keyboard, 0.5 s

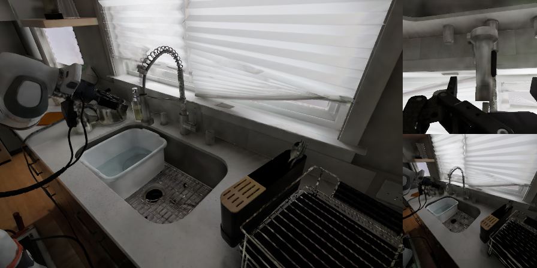R -298 293 698, 66 56 50, -61 1 80, 84. Camera 560, -1 52 85, 100 2 0

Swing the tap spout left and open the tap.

> d44 f35 w40
